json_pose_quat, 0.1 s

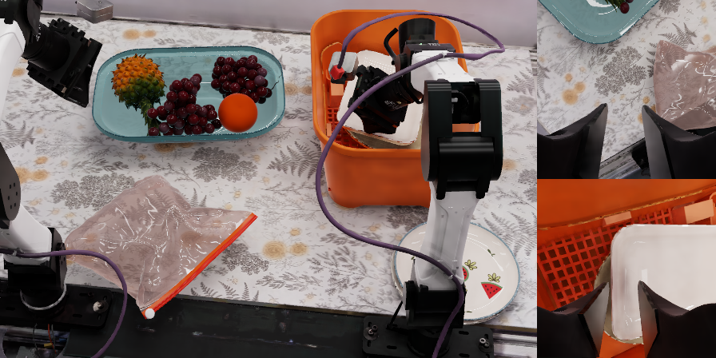R 381 -187 120, 32 59 -74, 95 -17 28, 33. L 249 281 254, 49 -32 -81, -55 -84 1, 35. Camera -694 -139 1145, 66 8 -74, 12 -99 0
{"right": {"position": [0.381, -0.187, 0.120], "rotation": [0.113, -0.685, -0.635, -0.340], "gripper": 0.033}, "left": {"position": [0.249, 0.281, 0.254], "rotation": [0.091, 0.913, -0.270, 0.293], "gripper": 0.035}}

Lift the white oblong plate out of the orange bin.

{"right": {"position": [0.379, -0.189, 0.103], "rotation": [0.104, -0.696, -0.629, -0.329]}, "left": {"gripper": 0.034}}
